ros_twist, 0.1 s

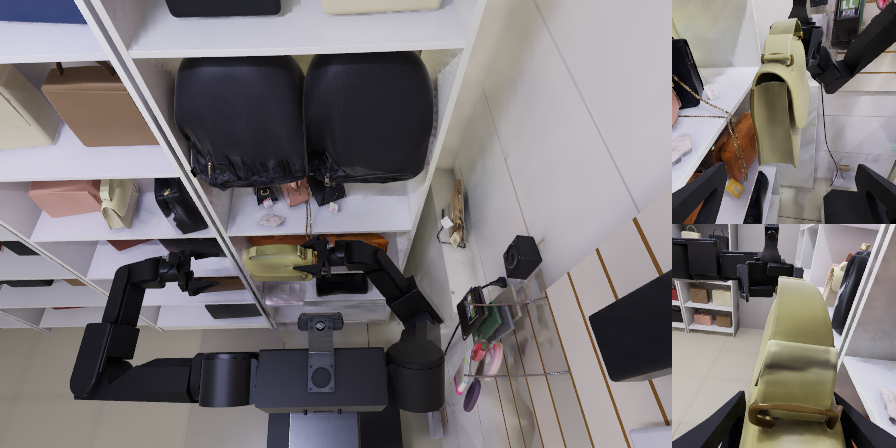R 334 76 469, 2 99 -12, 99 -1 12, 54. L 312 307 464, 12 -98 -14, -99 -11 -6, 84. Camera -140 -46 1446, 51 1 -86, -2 -100 -2

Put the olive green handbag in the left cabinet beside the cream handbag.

right_twist: {linear: {x: -0.007, y: 0.034, z: -0.004}, angular: {x: -0.02, y: -0.06, z: 0.18}}
right_gripper: {position: 0.013}
left_twist: {linear: {x: -0.004, y: -0.002, z: 0.002}, angular: {x: 0.00, y: 0.00, z: 0.00}}
left_gripper: {position: 0.084}
